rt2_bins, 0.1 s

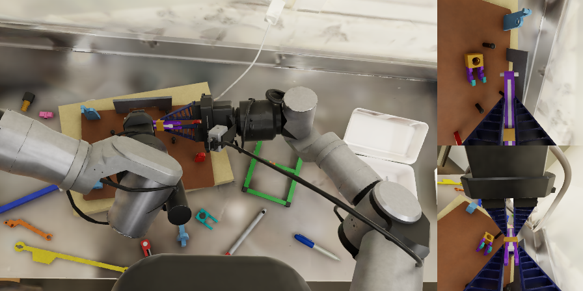R 434 28 158, -8 98 -18, 72 18 67, 20. L 431 80 147, 65 17 -74, 72 18 67, 15. Camera 142 10 878, 32 -13 -94, 1 -99 14

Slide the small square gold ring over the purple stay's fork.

0 128 130 127 128 128 128 255 128 128 128 128 128 128 255
